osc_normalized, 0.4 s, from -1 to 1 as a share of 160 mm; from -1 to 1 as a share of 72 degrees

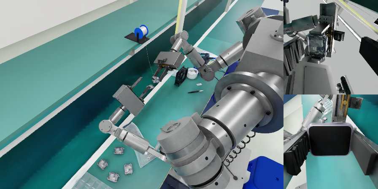R 364 81 292, 4 88 -48, 87 -27 -41, 47. L 409 147 276, -14 -92 37, 54 25 80, 66. Camera 23 741 904, 39 -59 -71, -83 -56 0

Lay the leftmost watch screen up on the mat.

[-0.368, 0.186, -0.758, -0.365, -0.088, 0.230, 0.93, 0.000, 0.000, 0.000, 0.000, 0.000, 0.000, -0.37]
